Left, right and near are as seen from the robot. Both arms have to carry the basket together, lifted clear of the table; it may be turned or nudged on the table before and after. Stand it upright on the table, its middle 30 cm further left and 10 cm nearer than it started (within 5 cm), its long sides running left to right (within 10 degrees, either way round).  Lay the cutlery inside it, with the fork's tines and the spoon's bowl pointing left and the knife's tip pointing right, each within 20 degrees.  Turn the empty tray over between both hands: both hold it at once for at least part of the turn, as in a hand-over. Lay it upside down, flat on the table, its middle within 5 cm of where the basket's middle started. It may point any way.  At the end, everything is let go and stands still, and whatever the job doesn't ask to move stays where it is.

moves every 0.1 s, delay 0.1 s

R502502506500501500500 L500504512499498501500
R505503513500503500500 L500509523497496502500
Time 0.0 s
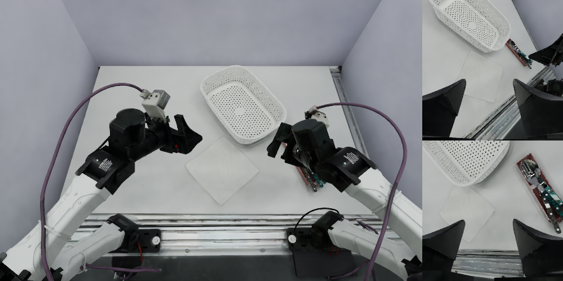C560 R557670338489570571594531484085 L486650340562538569577452457084

R507505520499504499500 L501513536496494503500
R508505526500505499500 L501510545497493503500
R506502529502504500494 L500500550501492502494
R504497532504504502494 L501491553504491501494
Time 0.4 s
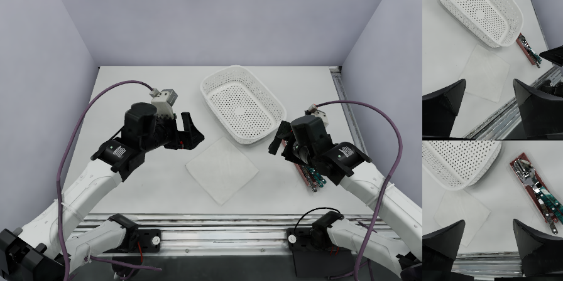C560 R560675341494574567594528478084 L487660347557550566581453466084

R504494533505504502493 L501489555505491501493
R504493535505504502500 L500491555504490502500
R503491536506504502500 L499494556504490502500
R503488538507504502500 L498495556503490502500
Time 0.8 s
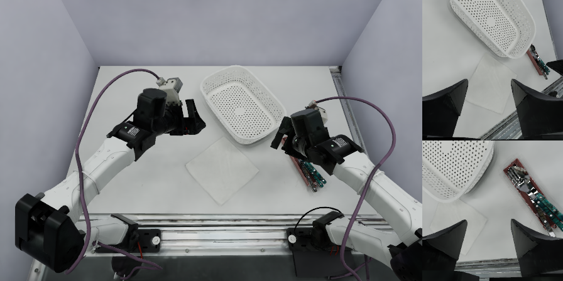C560 R563679347499576565593526472077 L488664360550554567585455473077

R503486539508504502495 L498496555503490502500
R504486539508504502495 L497496556502490502500
R504486539507504502494 L497497556502490503494
R504487539507504502500 L497497555502489503494
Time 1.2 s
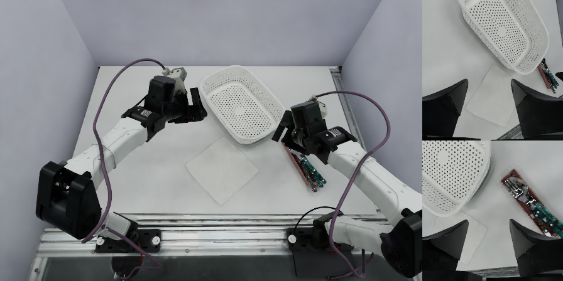C560 R565681354502576565591525467072 L488669374543559569589458480076

R504487540507504502500 L496500554501489503493
R505488539507505502500 L496502552500489503500
R506488539507505501500 L494504551498489504500
R506488539507505501500 L493506551498489504500
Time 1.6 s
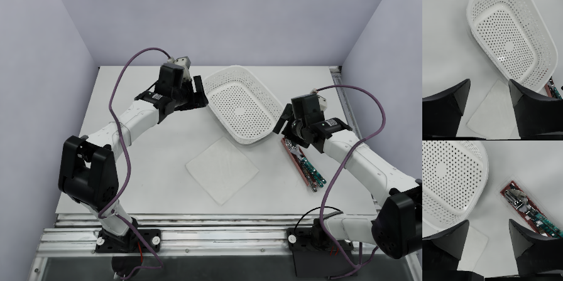C560 R567682362506577564589524463070 L489672389535561571591461488069

R507488540507505501494 L492507549497489504495
R508488540507505501494 L492509548497489505495
R509489540507506500493 L492510547496488505495
R508489539507506500500 L492510546496488505500
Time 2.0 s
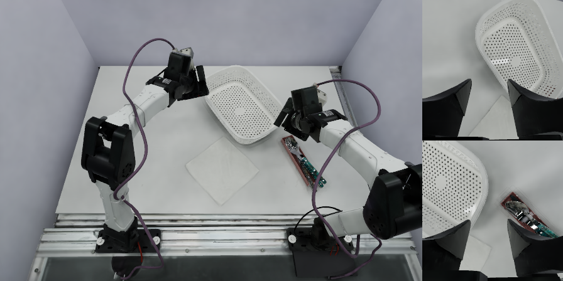C560 R570684370509577563587524458064 L490677405526566571594465497064

R506487532507504500500 L490506532497491504500
R507487530507505500500 L489506528497491504500
R508486528507505500500 L488505524497492504500
R508486529507505500500 L490502528498492503500
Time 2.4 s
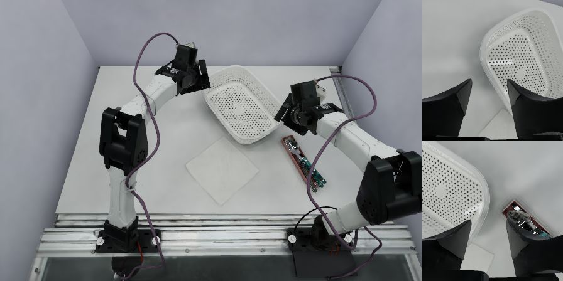C560 R570685375511578562587524456062 L490680413521569570595468503063

R507487526507505500500 L490503522498493503500
R507487524507505500500 L489505517497493503495
R506486522507504499500 L489503514497494503495
R506486523507504499500 L490500515499494502500
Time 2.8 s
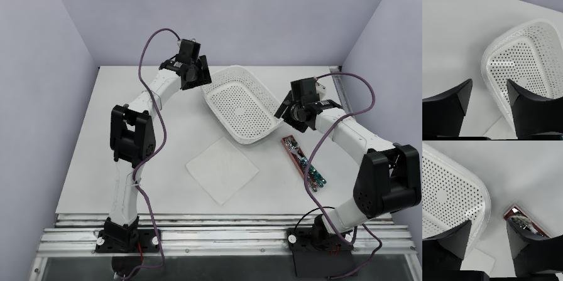C560 R571686378512578562586523454062 L490682419517571569595471507060

R507486522507505499500 L490500514499494502500
R507486522507505500500 L489502512499494502500
R508486521507505500500 L489501513499495502500
R507486521507505500500 L489502513499495502500
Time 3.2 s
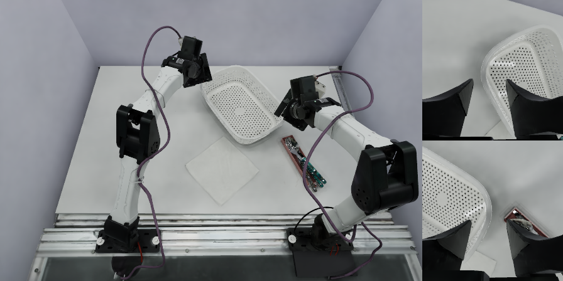C560 R572686380513578562586523454062 L491683422514572568595472510058

R506486520507504500500 L489500511499495502500
R505486518507504500500 L489499507499496502500
R505485517507504500500 L489499504499496502500
R505485516507504500500 L490497503500496501500
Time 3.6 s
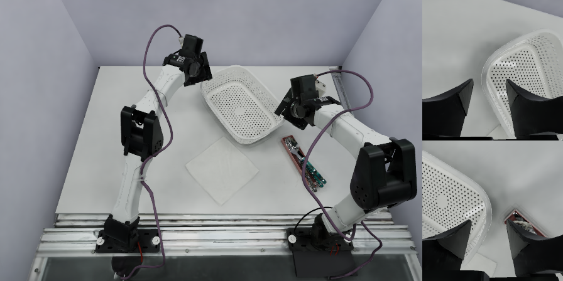C560 R572687381513578561585523453062 L490684424513573567596473511058

R505485516507504500500 L491496504501496501500
R505485516507504500500 L491497505501497501500
R504487515507503500500 L492497505501497501500
R503491510505503500500 L494497504
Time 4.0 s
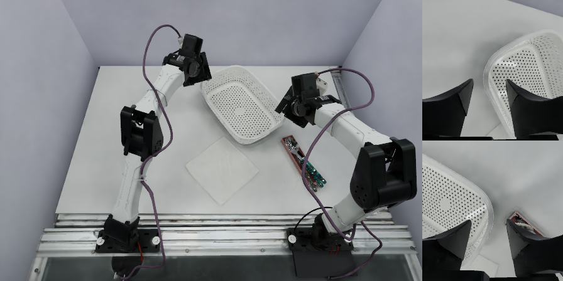C560 R573684383514576564584524452062 L489683424511573567595473513058

R501497504 L496499502
hold
L502502499
L502501500
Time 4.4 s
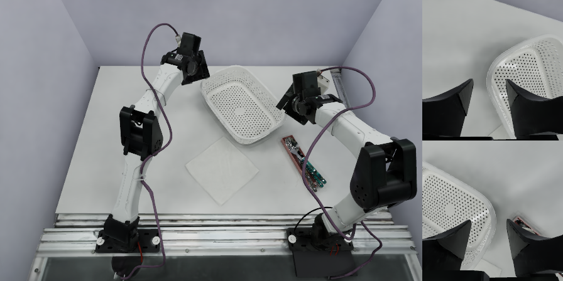C560 R574683385516573566583526451062 L487683425509573568595474515058

L502501500
L502501500
hold
L502498499
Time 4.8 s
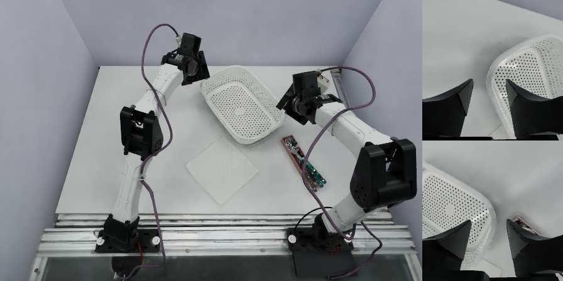C560 R574683385516573566583526451062 L487683425509573568595474515058

L502498499
L502498499
L501499500
R500507499 L502505499
R500513499 L503511498
R500519499 L504517497
R499525497 L505516497
R500523495 L504499501505500498500
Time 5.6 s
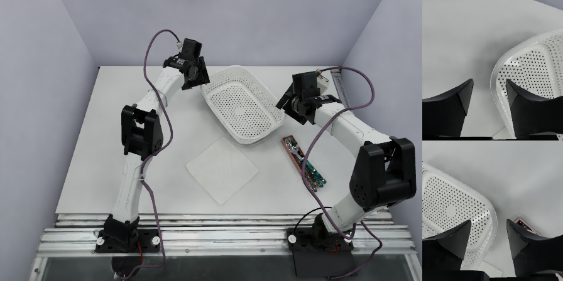C560 R573684386516573567583527451062 L487691424508576564596476516058

R500517496 L504485505507500497500
R500509497 L504476505508500497500
R500507496 L504470505508500497500
R501508495 L503471504507500497500
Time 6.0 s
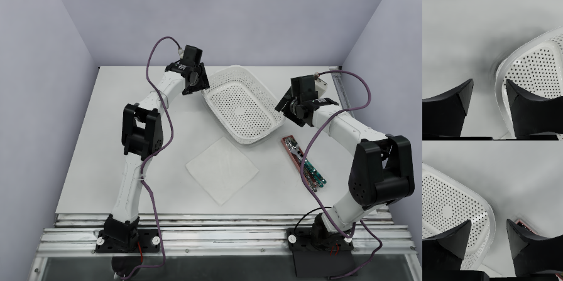C560 R573687386516573567583527451062 L487697424508577564596476517058

R501509495 L503472502506500498500
R501508495 L502474501506500498500
R500505496 L502480501504500499500
R498509500 L504497501
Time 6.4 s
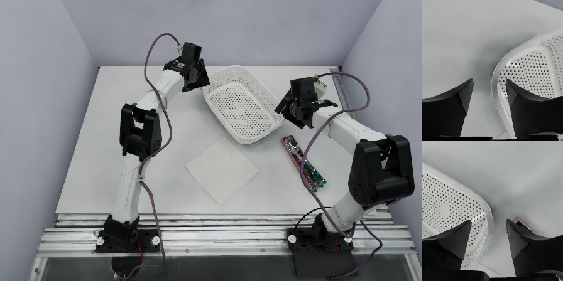C560 R574689385516574566583526451062 L487691425509573567595474516058

R496514502 L506515501
R495520503 L508528501
R494524504 L508536500
R495517503 L506534500
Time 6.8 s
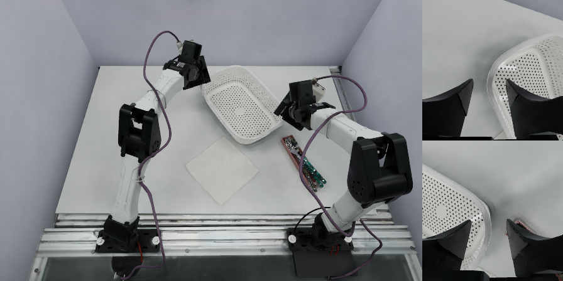C560 R574693385516574565583526451062 L489689425510571570595472515058

R495507504 L503529500
R496499504502499500460 L501524501497500501460
R497497504502500500460 L500525500497500501460
R497498502501499500460 L500526499496500502460
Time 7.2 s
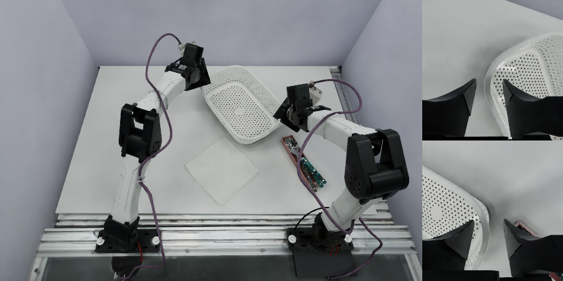C560 R573697386516574565583526451024 L490690426510570571595471514020

R497499501500500499476 L500526498496500502480
R498499500500500499480 L500522498496500502485
R500500499499500499487 L499521499496500501487
R500500499499500499487 L499521499496500501487
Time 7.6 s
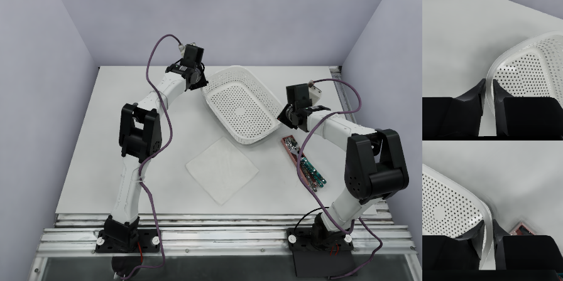C560 R572696386515573566583527451014 L490691426510570571595472514014

R500500499499500499487 L499520498496500501487
R500490499 L499510498496500501490
R500480499 L499499497496500501490
R500471499 L498490496496500501490
R499464498 L497480495496500501490
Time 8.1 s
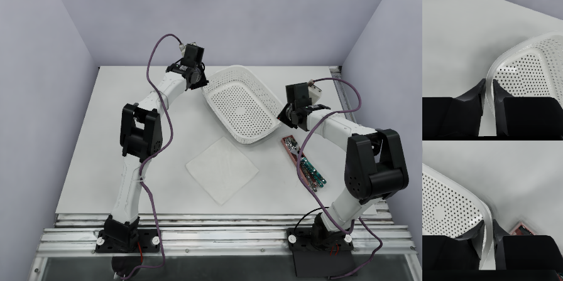C560 R573695386517574565583525450014 L490691426511570571595472513014

R499468499 L496481494496499502490
R499472500 L496482495
R499476501504499502490 L496483495
R499477502505499502490 L496484496
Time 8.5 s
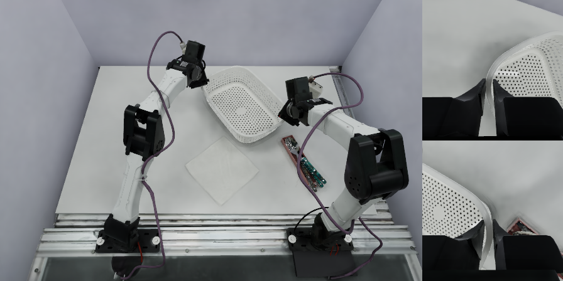C560 R573692386518576562583522449014 L491690426510573568595473514014

R499477502505499502490 L496484496
R499477502505499502490 L496484496
R499479503505499502490 L496485497
R498481506505499502490 L496486499
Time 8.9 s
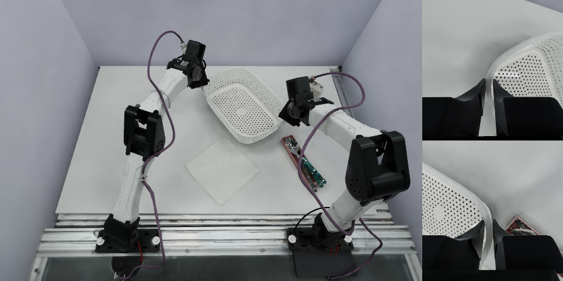C560 R573691384518577562584521450014 L491690425510574567596474514014

R498485509505500502490 L497486501
R498490509505500502490 L498487502503500499490
R498494508504501503490 L499487502503500499490
R498496507504501503490 L499488502503500499490
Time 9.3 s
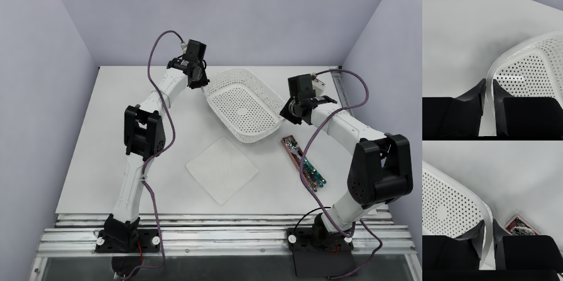C560 R573688384517576563584522451014 L491690424509575566596475515014

R497496507504501503490 L499488502503500499490
R497497506503500502490 L500489501503500499490
R497497505503500502490 L501491501
R499499503 L502496500
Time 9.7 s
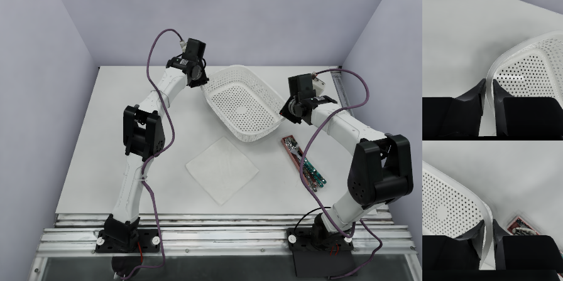C560 R572687385516575565584524452014 L490687424508573568596476515014

L504501500
R500502500 L505504500499502497490
R500503499 L505504500499502498490
R500503499 L505504500
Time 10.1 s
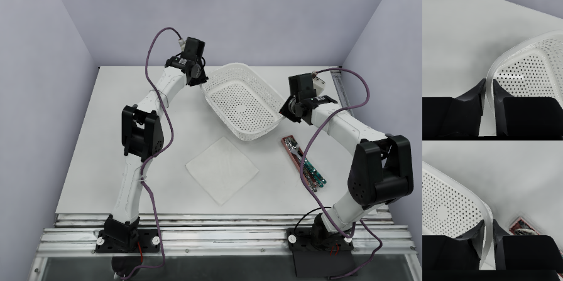C560 R572686386515574566584525452014 L489686425507572569596476515014

R500503499 L505504500
R500503499 L505504500
R501503499 L505504500
R501503499 L504504500
R501503499 L503503500
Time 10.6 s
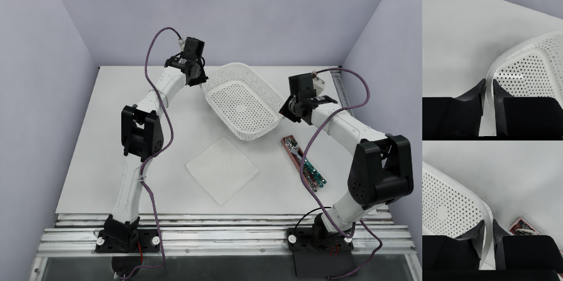C560 R572686386515574566584525452014 L489686425508572569596475515013

R500503499 L502503500
R500503499 L501503501
R500503499 L501503501
R501503499 L501504500
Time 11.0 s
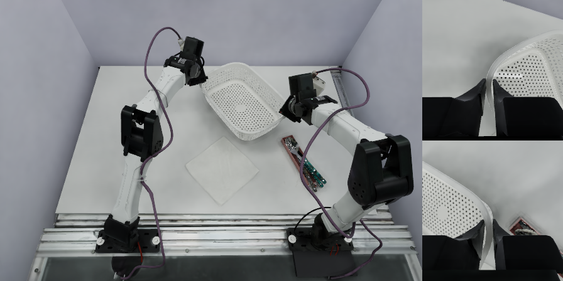C560 R572686386515573566584526452014 L489685425509572569595474515013

R501504498 L501507499
R502505497 L501508498
R501504497 L501508498
R501503497 L501507498
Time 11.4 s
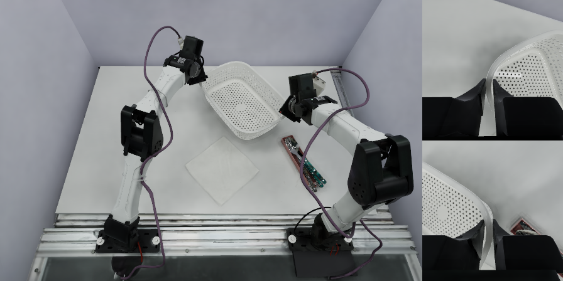C560 R572686387515573567584526452014 L489685426510572569595474514013

R500502498 L500505498
R501502498 L500505499
R501502498 L500504499
R495500500499497500490 L489502491499496500490
R488498503499493500490 L478499483499492501490
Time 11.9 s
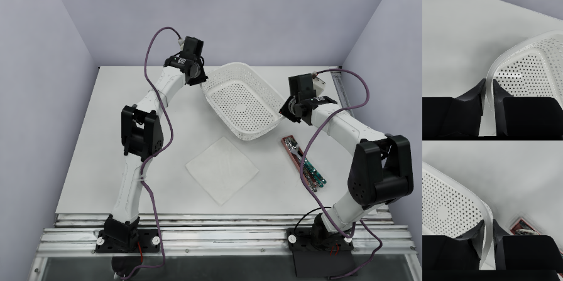C560 R572686386515573566584526452014 L490686425510572569595473514013

R481496505500490500490 L467496475500489501490
R475493510501487500490 L458478474503486502490
R469492512501484500490 L452473472504485502490
R467490514502482500490 L453471472504486502490
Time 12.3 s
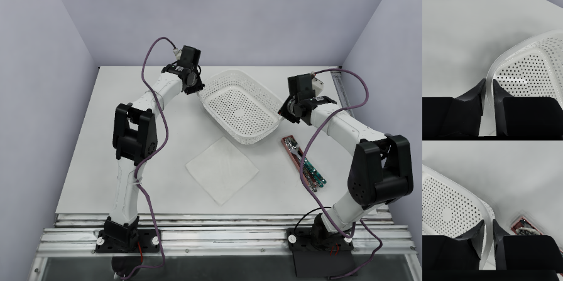C560 R569686386512575566585526455014 L484691417505575566594474523013

R466489515502482500490 L454470473506486502490
R466488515503481499490 L455469474506486503490
R465488517503481499490 L455469474507485503490
R464489516503481499490 L455470473506485503490
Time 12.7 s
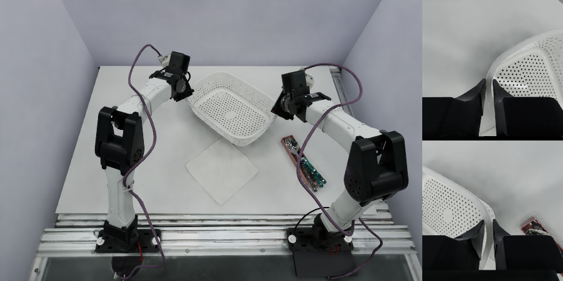C560 R562685388503574567590527466014 L473689408496576565590475535013

R462490516502480499490 L455472472506485503490
R461491514502480499490 L455474471506485503490
R460492514502480499490 L456476469505484503490
R459494512502480499490 L456478468505484503490
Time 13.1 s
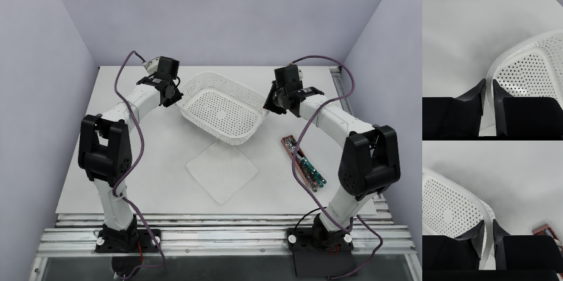C560 R553683392493573568593529479014 L462686399486575565585475547013

R458496512502480498490 L456480467505484503490
R457497511502479498490 L456482465504484503490
R455499511502479498490 L457484465504484503490
R454500511501479498490 L457485465504484503490
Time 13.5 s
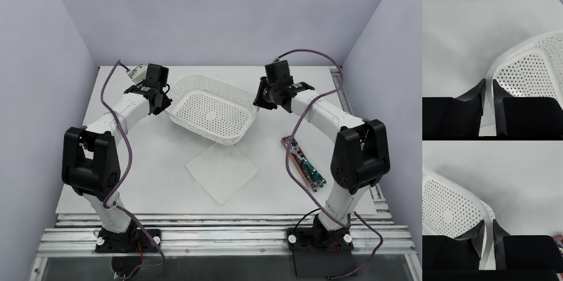C560 R543682395483572567595530492014 L452683390476574563577475558013

R453502510501478498490 L458488463504483503490
R451504509501478498490 L458490461503483503490
R450506507501478498490 L459492460502483503490
R449507507501478498490 L459493460502483503490
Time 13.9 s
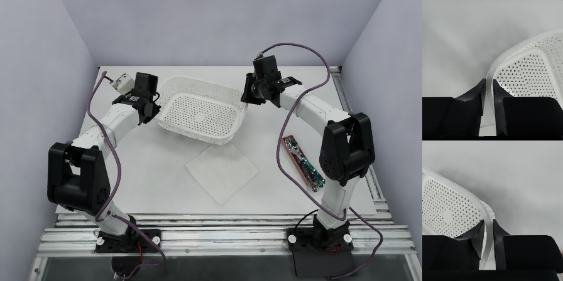C560 R531682399472571565595531507014 L442683380466573560568475569013

R448508507501478498490 L461495460502483503490
R447508506501477498490 L462497459502482503490
R447509504501478497490 L463498460502482503490
R447509503501478497490 L464498460502483503490
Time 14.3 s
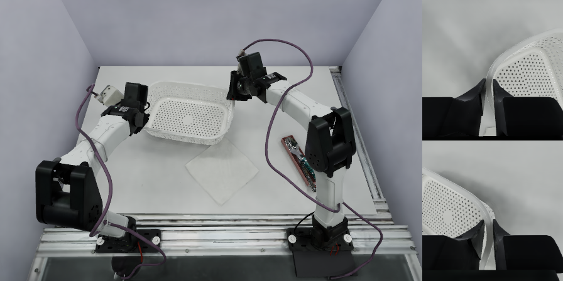C560 R517683403461569561592532522014 L432683370456572554556475579013

R449512501501479497490 L466501462501484503490
R453514499500480497490 L469502465501485503490
R464515496500483497490 L475502472500488503490
R474519495499486497490 L481507479500491503490
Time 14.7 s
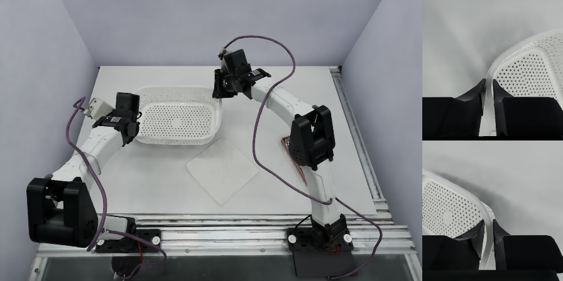C560 R502685406452568555587532537014 L424685360448571547543475587013

R482522493499488496490 L485510484500494503490
R484522493500489496490 L486512487501494503490
R485520494501490497490 L486509490502495504490
R487516495502491498490 L486505494503496504490
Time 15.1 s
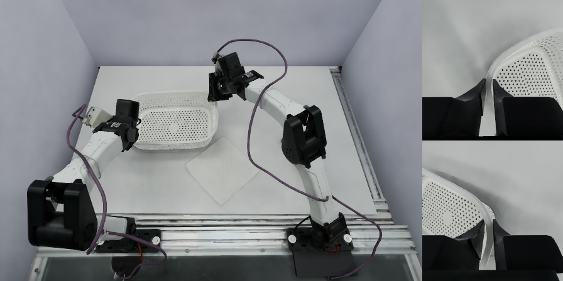C560 R500690406451570552586532539014 L424689356447573544540476588013

R489514496502492498490 L486503496503497505490
R489517495501492498490 L486504496502497505490
R490521493500492498490 L487506494501497505490
R490524492499492498490 L487508493500497504490
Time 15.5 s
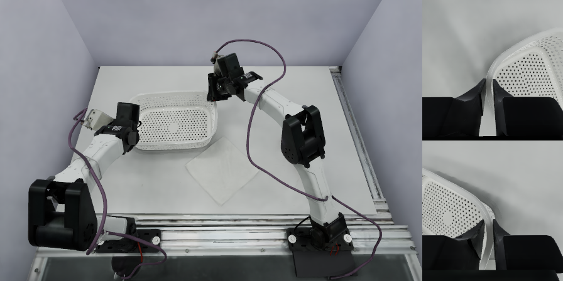C560 R499690407450568554586531541014 L423691357447571545540474588013

R491525491498492497490 L487508492500497504490
R492524489498493497490 L488508492499497504490
R493524488497493497490 L489508491498498503490
R493524487496493496490 L489508490498498503490
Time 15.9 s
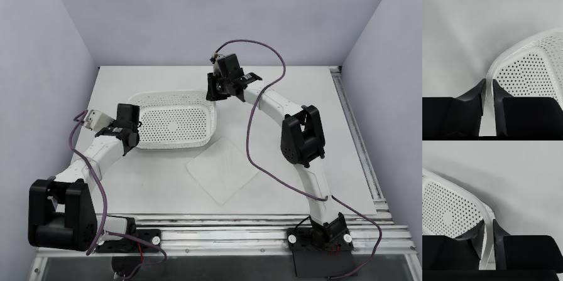C560 R498690408449566555585531542014 L423691358445570546539472588013

R494523486496493496490 L490508490497498503490
R494523486496493496490 L490508490497498503490
R495522486496493496490 L490507490497498503490
R496522486495493495531 L491507490496498503532
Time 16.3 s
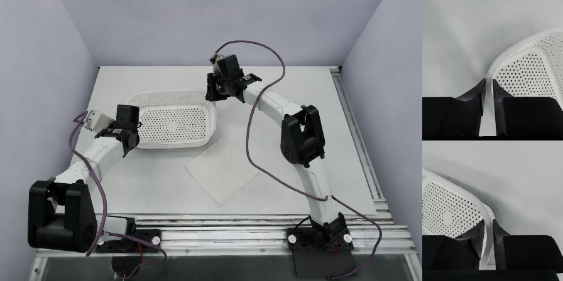C560 R498691408448565555585531542014 L422691358445569547539471587013

R497521486495494495531 L491507490496498503532
R498518487495495496528 L493507490495498503529
R502504495499498498500 L496501496497499503500
R508491506 L497498499
